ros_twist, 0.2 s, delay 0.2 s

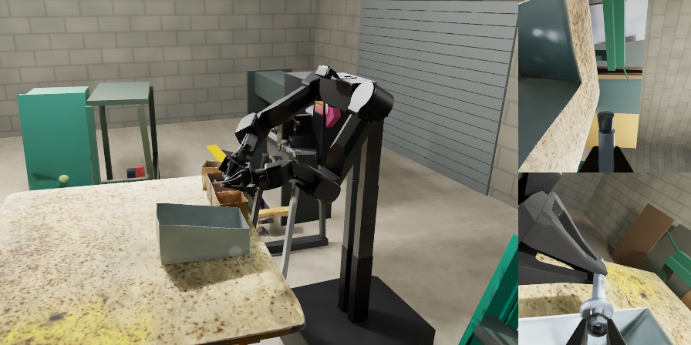R 561 209 238, 52 85 -1, 75 -45 49, 12. L 589 272 242, 92 -35 -19, 17 -8 98, 8. Camera 988 1687 817, -32 -88 -34, -94 34 0

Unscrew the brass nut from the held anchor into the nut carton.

right_twist: {linear: {x: -0.006, y: 0.002, z: -0.006}, angular: {x: -0.19, y: -0.30, z: 0.01}}
right_gripper: {position: 0.000}
left_twist: {linear: {x: 0.003, y: 0.004, z: 0.006}, angular: {x: -0.03, y: -0.04, z: -0.02}}
left_gripper: {position: 0.000}
